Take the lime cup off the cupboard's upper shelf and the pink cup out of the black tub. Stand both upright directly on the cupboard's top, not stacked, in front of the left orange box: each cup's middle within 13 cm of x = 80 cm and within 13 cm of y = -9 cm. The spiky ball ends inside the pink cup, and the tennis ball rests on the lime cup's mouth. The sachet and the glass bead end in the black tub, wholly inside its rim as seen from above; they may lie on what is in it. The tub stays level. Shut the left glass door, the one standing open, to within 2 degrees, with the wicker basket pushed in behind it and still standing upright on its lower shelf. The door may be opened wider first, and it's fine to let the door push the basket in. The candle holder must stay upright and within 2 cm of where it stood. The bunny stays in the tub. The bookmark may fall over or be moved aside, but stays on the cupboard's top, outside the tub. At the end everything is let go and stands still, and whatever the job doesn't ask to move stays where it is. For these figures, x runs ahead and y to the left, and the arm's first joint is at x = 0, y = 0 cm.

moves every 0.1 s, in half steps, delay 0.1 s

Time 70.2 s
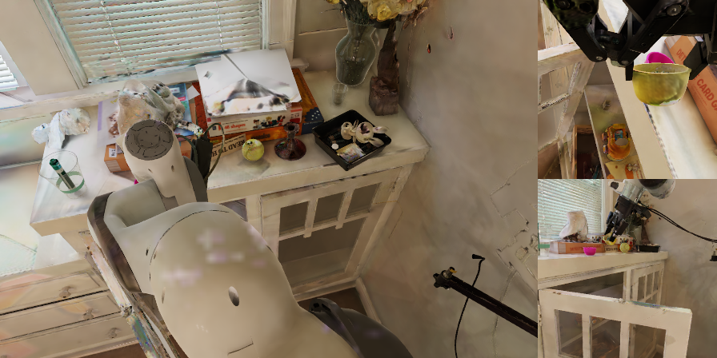C551 R436666380474588540496540409057e505575255

R476500584499468490490
R478504580500472493490
R483506571500476493490
R485504568500478493490
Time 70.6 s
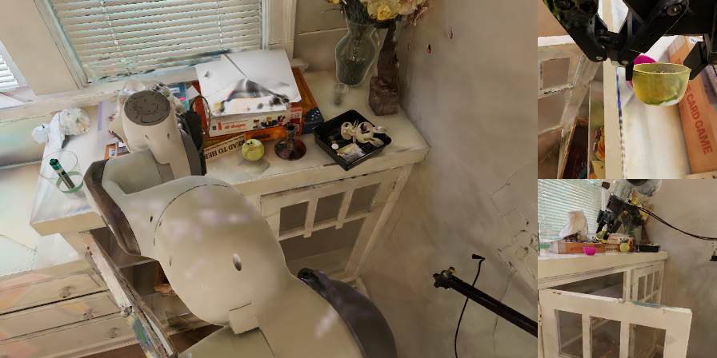C551 R432665389473590535518540410057e503581264

R488502563499482495490
R494502550499490495490
R497502545498492496490
R500502539499492497490
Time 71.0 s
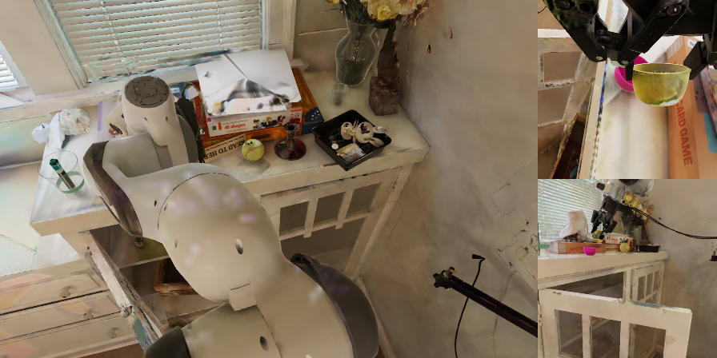C551 R429665395472591532528539413057e502586270

R502502540500492496490
R504504540500494496490
R504504540500494496490
R504506540499494495490
